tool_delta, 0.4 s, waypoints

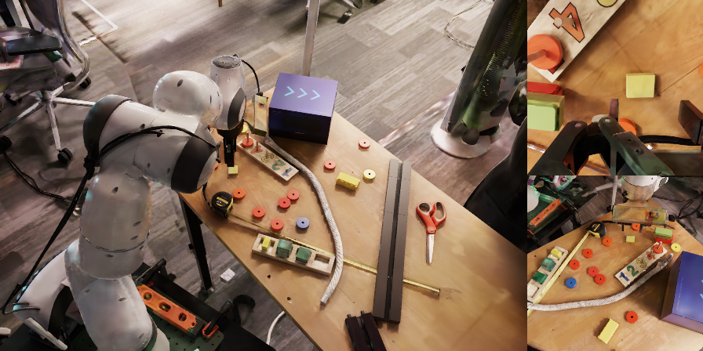R -96 1066 937, 0 100 -1, -1 -1 -100, 54. Camera 1135, 0 78 63, 100 0 0

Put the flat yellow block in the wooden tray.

R502500554500501494501
